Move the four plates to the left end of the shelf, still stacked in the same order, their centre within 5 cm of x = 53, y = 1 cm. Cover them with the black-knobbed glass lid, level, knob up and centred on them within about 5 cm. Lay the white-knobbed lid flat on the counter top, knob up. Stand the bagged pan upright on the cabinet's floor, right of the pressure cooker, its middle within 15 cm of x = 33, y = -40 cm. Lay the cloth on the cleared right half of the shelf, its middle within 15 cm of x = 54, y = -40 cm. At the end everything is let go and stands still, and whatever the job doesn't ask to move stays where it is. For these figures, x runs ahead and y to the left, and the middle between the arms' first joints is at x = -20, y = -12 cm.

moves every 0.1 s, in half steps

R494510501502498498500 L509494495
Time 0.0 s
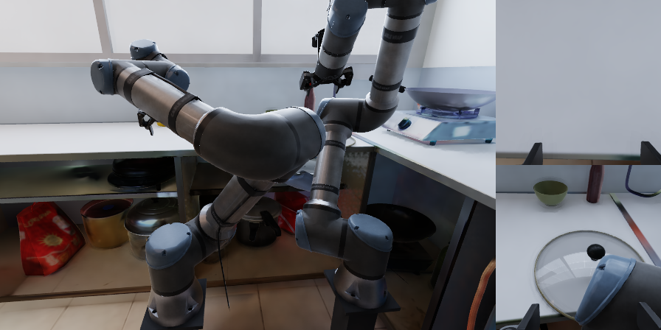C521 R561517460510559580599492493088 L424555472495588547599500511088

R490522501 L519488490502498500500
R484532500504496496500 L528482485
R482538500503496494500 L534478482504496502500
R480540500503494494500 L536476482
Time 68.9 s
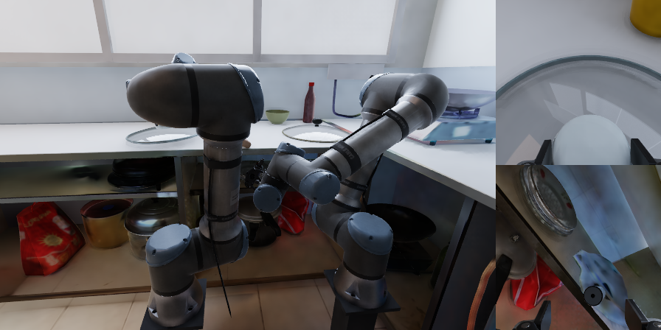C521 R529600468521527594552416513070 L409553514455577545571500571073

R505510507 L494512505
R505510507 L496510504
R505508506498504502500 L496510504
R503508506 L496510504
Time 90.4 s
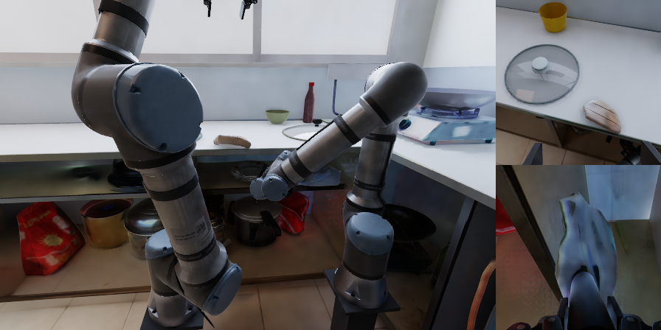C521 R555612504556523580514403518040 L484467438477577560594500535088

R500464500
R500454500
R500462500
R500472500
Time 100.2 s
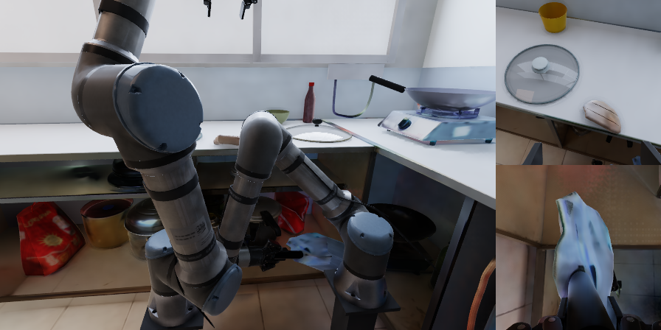C521 R539676456591523535522403507040 L484467438477577560594500535088

R503548490500490498490
R503546490500490498490
R503546494500490500490
R504546496500488500490
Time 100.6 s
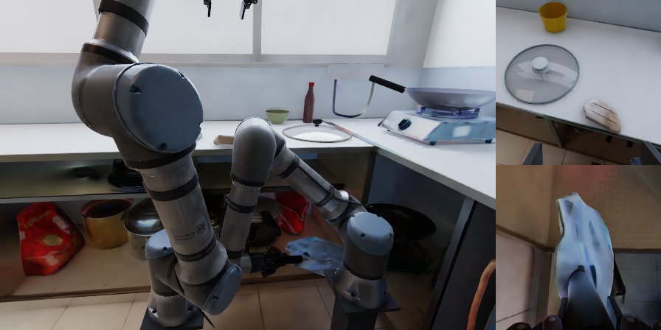C521 R539682455589522539521403508040 L484467438477577560594500535088

R504548500500486500490
R504548502500486500490
R504548502500486500490
R504548502500486498490
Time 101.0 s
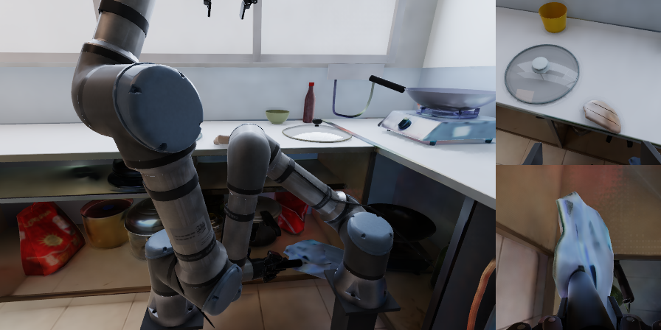C521 R540688455587523544521403509039 L484467438477577560594500535088

R504542502500488498490
R505538509500488498490
R506536517500488500490
R507534525500488500490
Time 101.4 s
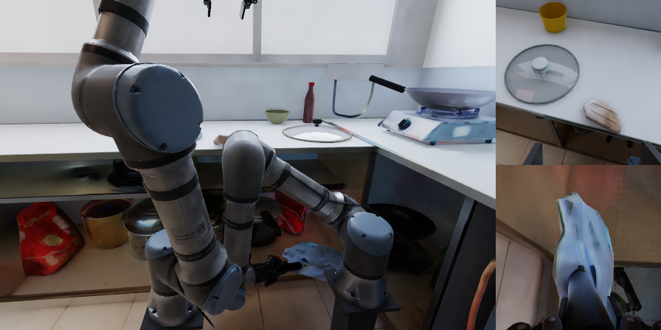C521 R540693456585523548520403510039 L484467438477577560594500535088

R508534531500488500490
R506534534500488500490
R508534533500488498490
R506528538500490498490
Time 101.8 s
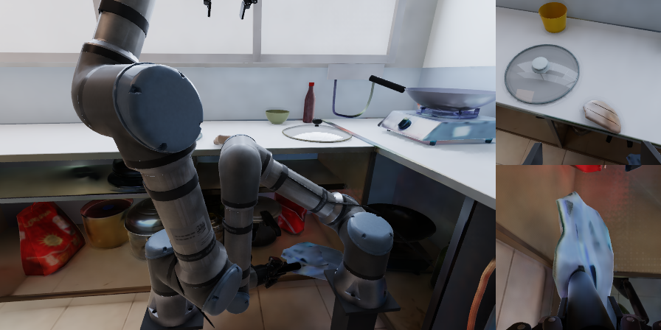C521 R541697459582523553520403511039 L484467438477577560594500535088

R507524541500490498490
R507520543500492500490
R507516545500492500490
R507516547500492500490
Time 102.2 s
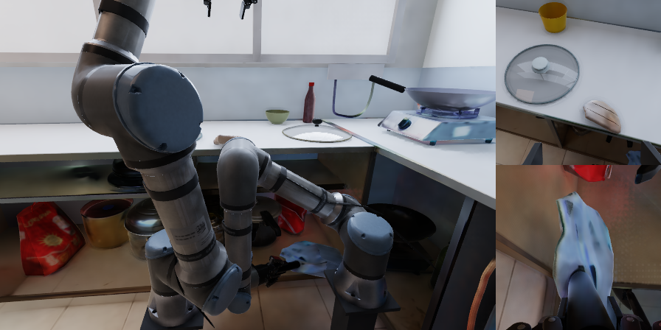C521 R541700465580523556519403512039 L484467438477577560594500535088

R507514547500492500490
R507514547500492500490
R507514543500494500490
R507512543500494498490
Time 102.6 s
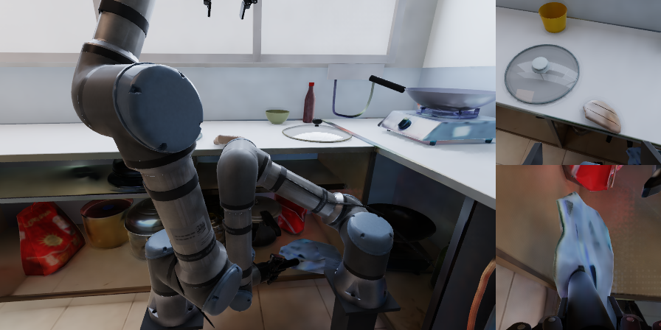C521 R542701470578523558519403513039 L484467438477577560594500535088

R507512543500494498490
R505512546500492498490
R505514548500492500490
R505514548500492500490
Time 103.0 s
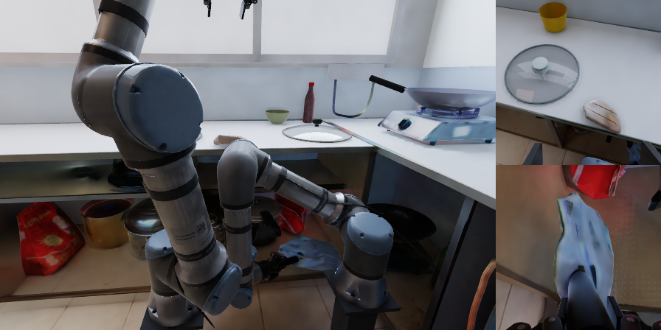C521 R543703476576523561518403513039 L484467438477577560594500535088

R505514548500492500490
R505514548500494500490
R505512548500494500490
R505514548500494500490
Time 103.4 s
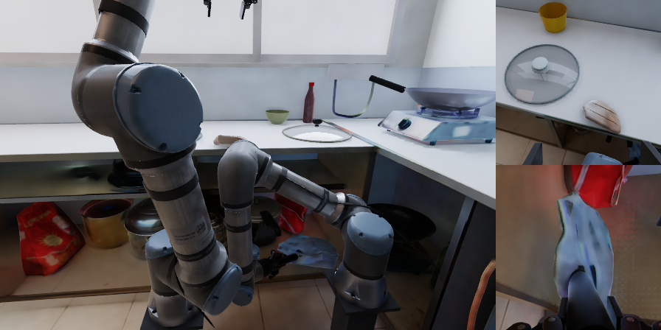C521 R543704481574523563518403514039 L484467438477577560594500535088

R505514546500494500490
R505516544500494500490
R505516542500494500490
R504514538
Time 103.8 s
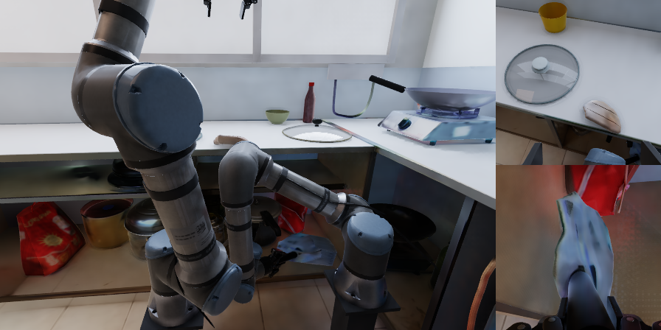C521 R544706487573523565518403514039 L484467438477577560594500535088

R504514534500494500490
R503512530
R503512528
R503510526500496500490
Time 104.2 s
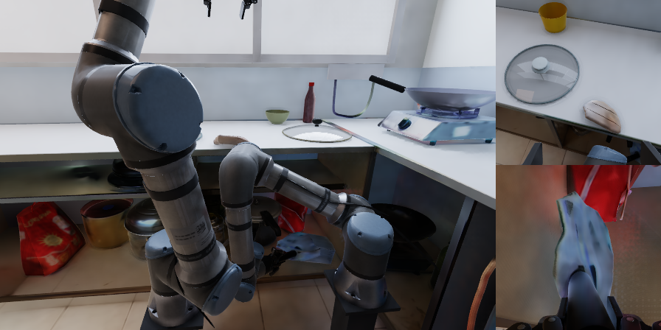C521 R544708490572523566518403514039 L484467438477577560594500535088

R503510522
R502510516
R501512512
R501514508
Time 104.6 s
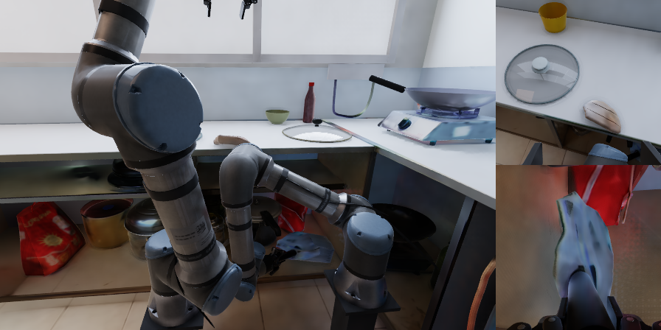C521 R545709492571523567518403515039 L484467438477577560594500535088

R500514504
R500514502
R500514502
R500512502
